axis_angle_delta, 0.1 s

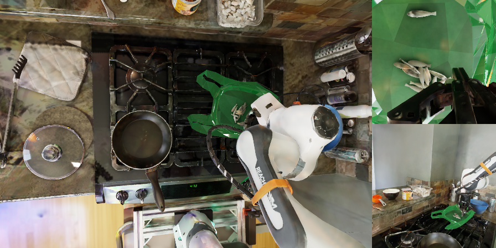R 440 -156 97, -2 -1 -100, -98 21 2, 4. Camera 452 209 770, -1 -21 -98, 0 -98 21

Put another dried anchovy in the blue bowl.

position: -0.2 -0.7 5.4; rotation: 0.32 -0.92 0.24 0.8; gripper: 0.0
